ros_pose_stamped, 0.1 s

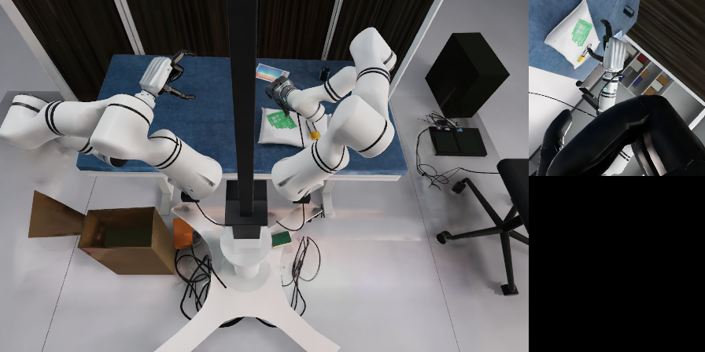R 433 -104 88, -5 1 -100, 86 52 -4, 96, tips -23 73 138, -29 155 142, -33 83 89, -45 83 72, -61 80 64. L 327 170 309, 27 -90 -33, 67 -7 74, 103, tips 5 68 142, 14 159 143, 23 84 90, 37 81 76, 53 79 68. Camera -391 -16 955, 51 -3 -86, 1 -100 4
right_pose: {position: {x: 0.4332, y: -0.1042, z: 0.0878}, orientation: {x: -0.492, y: -0.870, z: 0.009, w: 0.026}}
right_gripper: {position: 0.0963}
right_thumb: {thumb_x: -0.0228, thumb_y: 0.0727, thumb_z: 0.1380}
right_index: {index_x: -0.0292, index_y: 0.1553, index_z: 0.1422}
right_middle: {middle_x: -0.0326, middle_y: 0.0829, middle_z: 0.0886}
right_ring: {ring_x: -0.0452, ring_y: 0.0834, ring_z: 0.0722}
right_little: {little_x: -0.0613, little_y: 0.0800, little_z: 0.0638}
left_pose: {position: {x: 0.3273, y: 0.1698, z: 0.3090}, orientation: {x: 0.724, y: 0.376, z: -0.107, w: 0.569}}
left_gripper: {position: 0.1030}
left_thumb: {thumb_x: 0.0045, thumb_y: 0.0685, thumb_z: 0.1417}
left_index: {index_x: 0.0137, index_y: 0.1594, index_z: 0.1433}
left_middle: {middle_x: 0.0232, middle_y: 0.0839, middle_z: 0.0897}
left_ring: {ring_x: 0.0371, ring_y: 0.0811, ring_z: 0.0755}
left_little: {little_x: 0.0535, little_y: 0.0787, little_z: 0.0682}

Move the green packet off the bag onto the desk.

right_pose: {position: {x: 0.4277, y: -0.1083, z: 0.0844}, orientation: {x: -0.419, y: -0.908, z: 0.016, w: 0.008}}
right_gripper: {position: 0.1029}
right_thumb: {thumb_x: -0.0229, thumb_y: 0.0725, thumb_z: 0.1381}
right_index: {index_x: -0.0292, index_y: 0.1554, index_z: 0.1422}
